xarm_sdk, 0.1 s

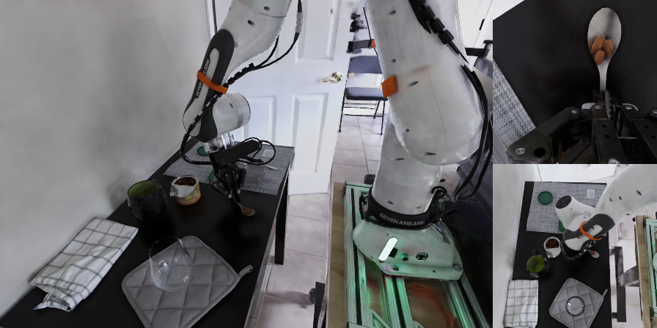R 417 -71 18, -29 19 -94, 54 84 0, 6. Camera 165 511 541, 29 -80 -53, -95 -31 -4
arm.set_servo_cartesian([417.5, -71.4, 17.7, 179.9, -20.0, 147.3])
arm.set_gripper_position(66)

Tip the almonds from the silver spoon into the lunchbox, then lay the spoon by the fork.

arm.set_servo_cartesian([417.0, -71.5, 28.9, 180.0, -18.5, 147.2])
arm.set_gripper_position(0)
